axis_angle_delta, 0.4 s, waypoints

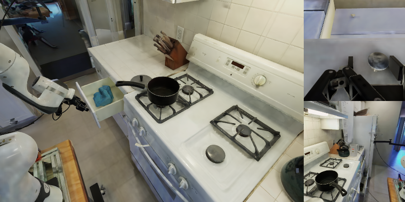R 278 530 -139, 50 0 -87, -3 100 -2, 60. Camera 277 -335 634, 39 60 -70, 84 -54 0

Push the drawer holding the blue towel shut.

position: 10.9 1.2 -0.2; rotation: 0.34 -0.93 0.12 3.4; gripper: 6.0
